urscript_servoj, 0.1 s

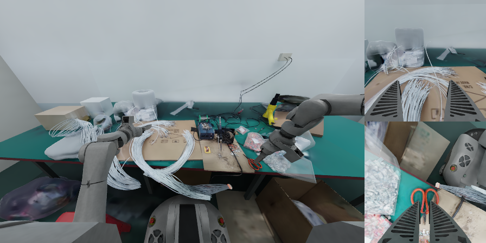R joints 71 -78 -161 -103 -100 56 -14, 302 -433 46, 18 9 -98, -45 89 0, 22. L joints 72 6 -13 -135 -4 64 -10, 499 318 181, 94 1 -35, 1 -100 0, 118. Base. Camera -119 23 573, 86 1 -50, 0 -100 -1
servoj([1.2401, -1.3576, -2.8050, -1.8025, -1.7472, 0.9709, -0.2511]) # right
rq_move(209) # right
servoj([1.2640, 0.1070, -0.2261, -2.3607, -0.0695, 1.1153, -0.1787]) # left
rq_move(3) # left
set_base([0.000, 0.000, 0.0000])

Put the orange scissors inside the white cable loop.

servoj([1.2282, -1.3522, -2.8047, -1.7976, -1.7479, 0.9558, -0.2540]) # right
rq_move(207) # right
set_base([0.000, 0.000, 0.0005])
